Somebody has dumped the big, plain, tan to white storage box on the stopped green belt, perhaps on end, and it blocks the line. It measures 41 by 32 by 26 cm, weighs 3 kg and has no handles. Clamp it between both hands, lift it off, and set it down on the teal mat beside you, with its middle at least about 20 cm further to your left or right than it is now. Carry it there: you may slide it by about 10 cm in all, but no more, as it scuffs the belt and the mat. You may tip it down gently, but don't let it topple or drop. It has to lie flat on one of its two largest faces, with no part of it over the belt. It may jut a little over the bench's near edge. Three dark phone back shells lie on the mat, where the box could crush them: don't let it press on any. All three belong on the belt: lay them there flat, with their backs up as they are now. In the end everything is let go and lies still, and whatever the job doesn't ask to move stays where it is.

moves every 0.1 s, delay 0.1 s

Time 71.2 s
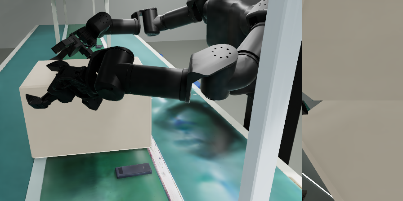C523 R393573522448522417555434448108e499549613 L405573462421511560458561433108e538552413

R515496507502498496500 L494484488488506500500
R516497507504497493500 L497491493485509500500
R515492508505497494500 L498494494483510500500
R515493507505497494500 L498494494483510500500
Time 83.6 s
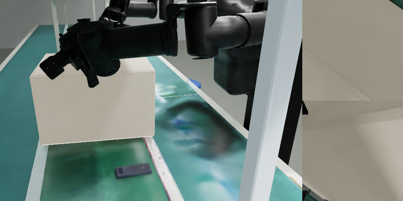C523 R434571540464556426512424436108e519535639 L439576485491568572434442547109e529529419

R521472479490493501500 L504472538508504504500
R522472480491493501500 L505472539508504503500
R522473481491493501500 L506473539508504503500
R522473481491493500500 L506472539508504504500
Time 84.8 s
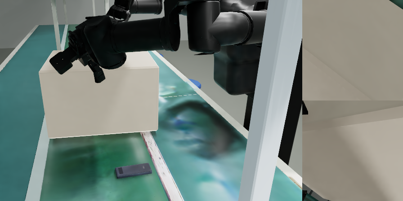C523 R438570551463556426512424436108e526531644 L443576496492568573434442548109e530526418

R521474480490493501500 L508473538508503503500
R521475481491494501500 L509473539508504503500
R522475480491493500500 L510473538508504503500
R522476480491493500500 L509473537508504503500
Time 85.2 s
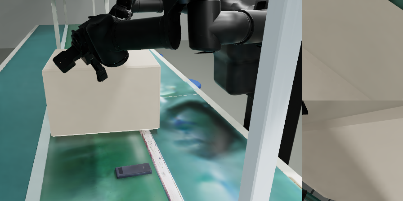C523 R439570555462555426512424437108e529529646 L445576499492568573434442548109e530525418

R521476480490493500500 L509472537508504503500
R521476480491493500500 L509472537508504503500
R522477480491493500500 L509473537507503503500
R522477481491493500500 L509473538507503503500
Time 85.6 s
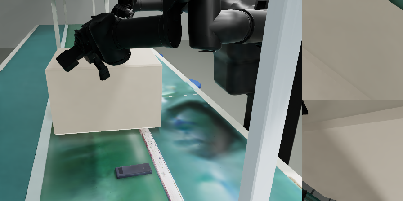C523 R441569558462555426512423437108e532527647 L446576503493568573434442548109e530524418

R521477480491493500500 L510472537508504504500
R522477480491493500500 L510473536508504504500
R521478479491493500500 L510473535508504503500
R522478479491493501500 L510473535507504503500
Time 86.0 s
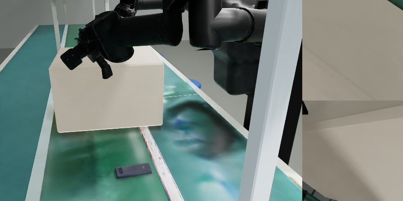C523 R443569562462555426511423437108e534525648 L448576506493568573434442548109e530523418

R522478479491493501500 L509473535507503503500
R521478480491494500500 L510473536508503503500
R521478480491494500500 L511474536508504503500
R522478479491493500500 L512474535507504503500
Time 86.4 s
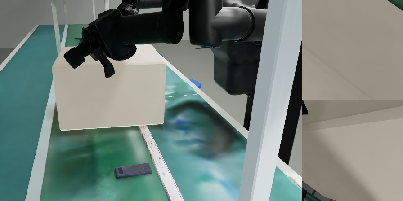C523 R445569565461555426511423437108e538523649 L450576510493568573434442548109e530523418

R521478479491493500500 L511474535507504503500
R521478480491493500500 L512474535507504503500
R521479480491493500500 L512475535507503502500
R521479480491494500500 L512475534507503502500
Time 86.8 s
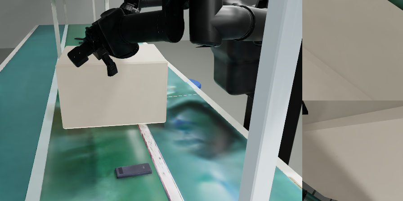C523 R447569568461555426511423437108e541521650 L452575513493568573435442548109e530522418

R521479479491494500500 L512475534507504502500
R520479480491494500500 L511475534507504503500
R519479480491493500500 L511475534507503503500
R520479479491493500500 L512475534507503502500
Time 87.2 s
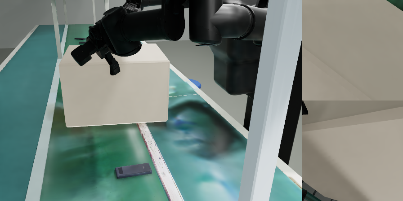C523 R449569572461555426511423437108e544518651 L454576516493569572435442549109e530521418

R520478479490494500500 L513475534507504502500
R519478480490494500500 L513474534508504503500
R519478479491494500500 L514474533508503503500
R519478479491494500500e505492500 L514475533507503502500
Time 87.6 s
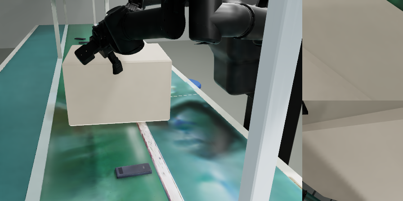C523 R452570575461555426511423437108e546516651 L456576520493569572435442549109e530520419

R520477478490494500500e506491500 L513474531507504502500
R520478478491494500500 L512475531507503503500
R519479479491494501500 L513475532507503503500
R519479479490494501500 L514475532507504502500
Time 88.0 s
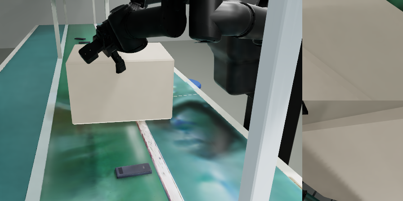C523 R455569578461555427511423437108e549513651 L459576523493569572435442549109e530519419

R519479478491494500500 L513476531507504502500
R518478479491494500500 L513476531507503502500
R518478479491494500500 L513475531507503503500
R519479479490494500500 L514475530507503503500
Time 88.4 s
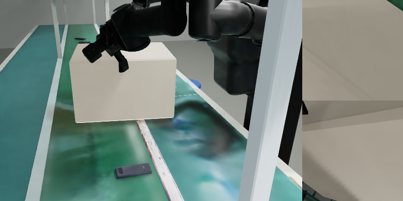C523 R457569581461555427511423436108e552511651 L461576526494569572435442550109e530519419

R519480478490494500500 L514476530507503502500
R519480478491495500500 L514477529506503502500
R519480478491495500500 L514477529506503502500
R519479478490494500500 L514476529507503503500e498499503
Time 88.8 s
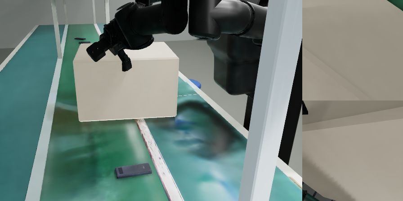C523 R460569584461556427510423436108e556510651 L464576528494569572435442550109e530518419

R518479478490494500500 L514477529507503503500e498500503
R518479478491494500500 L514476529507503503500
R518479478491495501500 L513475528507503503500
R518480478490495501500 L513475528507503503500
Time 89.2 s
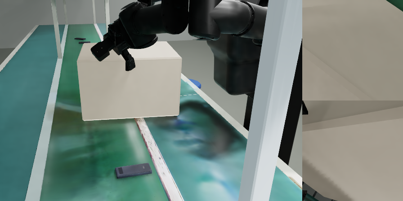C523 R463569587461556427510424436108e559508651 L467576531494569572435442550109e530518419

R518480478490495500500 L512475528507503503500
R517480478491495500500 L512475528507503503500
R517480478491494500500 L513475527507503503500
R518481478490494500500 L513475527506503503500
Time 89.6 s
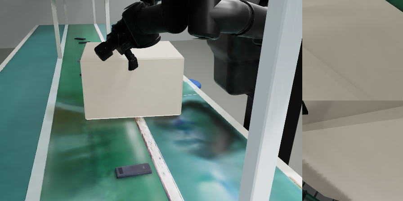C523 R466569589460556427510424436108e562507651 L470576534494569572436442550109e530517420

R518481478490495500500 L513474527506503503500
R518481478491495500500 L513474527507503503500
R517481478491495500500 L513475526507503503500
R518481478491495500500 L513475526507503503500
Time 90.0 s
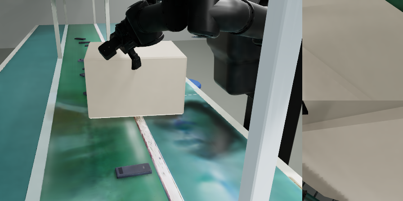C523 R469569592460555427510423436108e565506650 L473576536495569572436442550109e530516420

R518481478490494500500 L514475526506503503500
R517482478490494500500 L513475526506503503500
R517482478491495500500 L513475526507503503500
R517481479491496500500 L512475526507503503500
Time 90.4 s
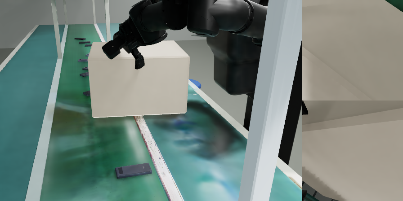C523 R473570594460555427510423436108e568505650 L476576539495569572436443551109e529516421

R517481478490495500500 L513476525506503503500
R517482478490495500500 L513476525506502504500
R516481478491495500500 L512476524507502504500
R517481478491495500500 L513476524507503503500
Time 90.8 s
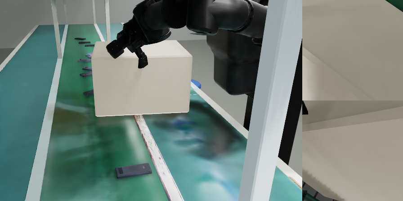C523 R476569597459555427509423436108e572505649 L479576541495569572436442551109e529515421

R517482477490495501500 L512476523506503503500
R517483477490495500500 L512476523506503503500
R517482477491495500500e505496498 L512476523506502504500
R517482477491495500500e506496498 L512476523507502504500
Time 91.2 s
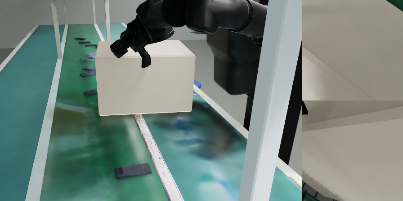C523 R480569599459555427509423436108e575504649 L483576543496569572436443551109e529514422

R517483477491495500500 L512476523507503503500
R516483477490495500500 L511477522506503503500
R517483478490495500500 L511477522506502504500
R517483477490495500500 L511477522506502504500
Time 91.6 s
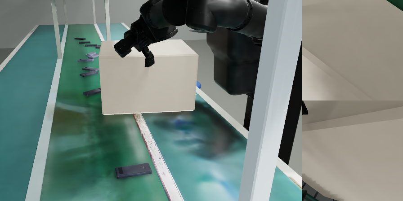C523 R483569601459555428509424436108e578503648 L486576545496569573436443551109e529513422

R516483477491495500500 L511477522506502504500
R516483477491495500500 L510476521506502504500
R516483477490495500500 L510476521507502504500
R513483476490495500500 L506476520507502504500e498501502
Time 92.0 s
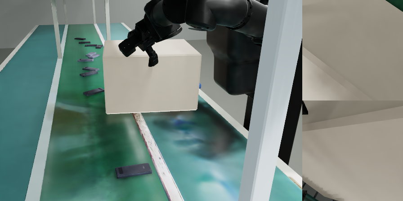C523 R486569603459556428509424436108e581503647 L490576547496569572436442551109e529513423

R513483475490496500500 L506477519506502504500
R515483475490496500500 L508477519506502504500
R517483476490495500500 L511478520506503503500
R516483477490495500500 L511478520506503503500
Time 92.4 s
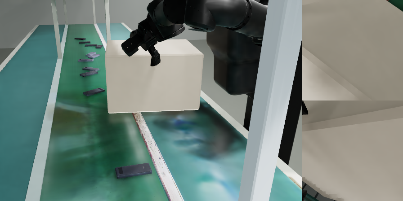C523 R489569604458555428509424436108e584503646 L492576548496569572436442551109e528513423

R516483476490495500500 L510477520506502504500
R516483476491495500500 L510477520506502504500
R516483477491495500500 L509477520507502504500
R515484477490496501500 L509477520507502504500
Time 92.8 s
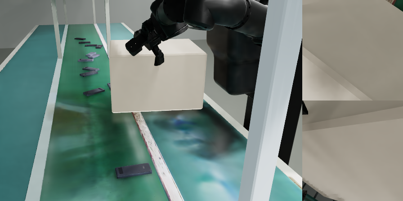C523 R493569606459556428509424436108e587503645 L496576550497569572436443552109e528512424

R515484477490496501500 L509477519506502504500
R515484477490496500500e506498497 L509477519506502505500
R515483477490495500500e505497497 L508477520507502505500
R515484477491495500500 L508477520507502504500
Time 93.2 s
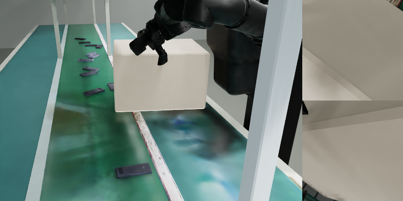C523 R497569607458555428509423436108e591503643 L500576552497569573437443552109e528511425

R511485475491496500500 L505477518506501504500
R512485475490496500500 L505477517506501504500
R513484476490496500500 L506476518507502505500
R515484477490496500500 L507476519507502505500
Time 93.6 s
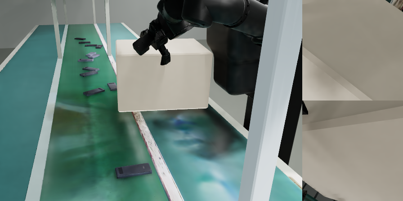C523 R500569608458556428508424436108e593502642 L503576553497569572436443552109e527511426

R515484476490495500500 L507477519507502505500
R515485476490495500500 L507477518507502504500
R515485476490496501500 L506477518507501504500
R515485477490496501500 L506476518507501505500
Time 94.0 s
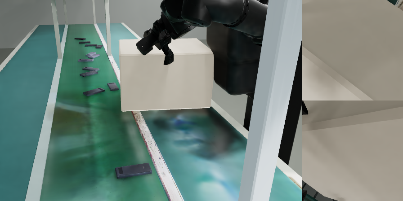C523 R504569610458556428509424436108e596503641 L506576554498569573437443552109e527510426

R514484477490496500500 L507476519507502505500
R514484476490496500500 L506476518507502505500
R514485477490496500500 L506477518507501504500
R514485477490496500500 L506476518507501504500
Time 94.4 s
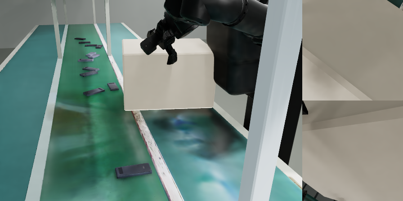C523 R508569611458555428508424436108e600503639 L510576555498568573437442552109e527510427

R514485477490496500500 L506476519507502505500
R510484476490496501500 L502476517507502505500
R510485475490496501500 L502477517507501505500
R512485476491496501500 L503477517507501505500
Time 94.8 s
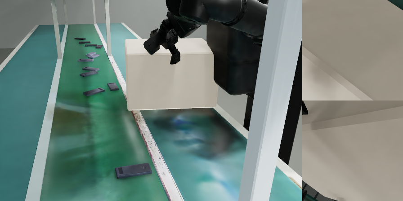C523 R511569612457555428508424436108e603504637 L513576556498569573437443552109e526509428

R514486476491496500500 L506477518507501505500
R514486476490496500500 L505477518507501504500
R513487476490496500500 L505477518507501505500
R513487477490496501500 L504476518508501505500
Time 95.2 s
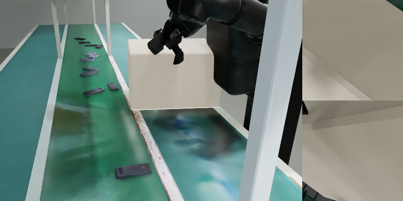C523 R515570613457556429508424436108e606504635 L517577557498569572437443553109e526509430

R513486477490496501500 L504476519508501505500e497502504
R513486477490496501500e505498495 L504476519508501505500
R513487477490496500500e505497495 L504477519508501504500
R513487477490496500500 L504477518508501504500
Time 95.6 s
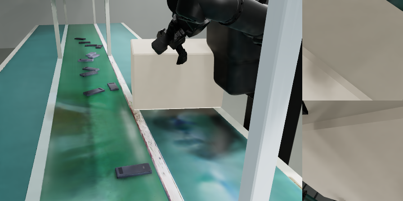C523 R518570614457556429508424436108e608505633 L520577558498569573437442553109e525509431

R513487477490496500500 L504476519508501505500
R512487477490497501500 L503476519508501505500
R509487476490497501500 L500476518508501505500
R507488475490496501500 L498477517508501504500
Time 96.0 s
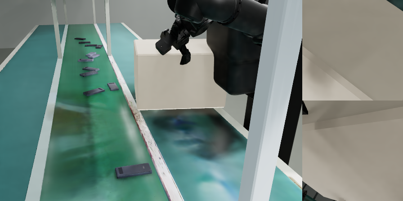C523 R522571615457556429508424436108e611505631 L524578559498569573438443553109e524509433

R506489476490496501500 L497479518508501504500
R506490476490496501500 L498480518508500504500
R506490476490497501500 L498481518508500505500
R507490475490497501500 L498480517508501505500
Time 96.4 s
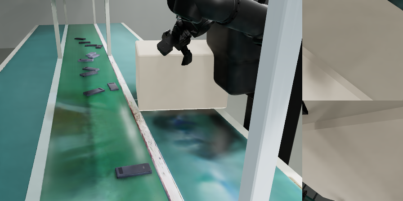C523 R524572615457556429507424435108e612505630 L526579559498569573438443553109e524509434

R507489475490496501500 L498480518508501504500
R505490476490496501500 L496482516508500504500
R502491476490496501500 L495484515508500504500
R502491479491497501500 L494485512506500503500
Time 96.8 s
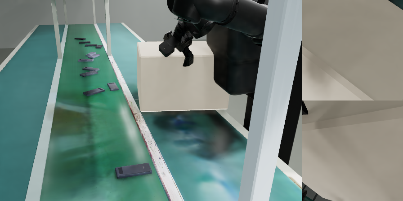C523 R526574616457556429507424435108e613506629 L527580560499569573438442553109e523510435

R501491482493497501500 L494486510505500503500
R500492484494497501500 L494488509505500503500e499506498
R500493486494498500500 L494489507504500503500e499507498
R499494490495498501500 L495491505504500502500
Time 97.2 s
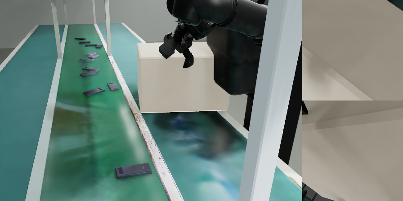C523 R526575615458556429507424436108e613507630 L527581559499569573438443553109e523511435

R499495493496499501500 L495493503503499502500
R498496497498499501500 L495496501502499501500
R498498500499500501500 L496498500501499501500
R498496503 L496497496
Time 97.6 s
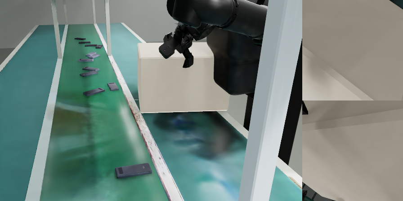C523 R526575615458556428507423436108e613507630 L527581559498568573438442553109e523512433

R498495506 L497496493
R498497509 L499496492
R498499509e494493503 L501497493
R499498508e495493502 L501497493
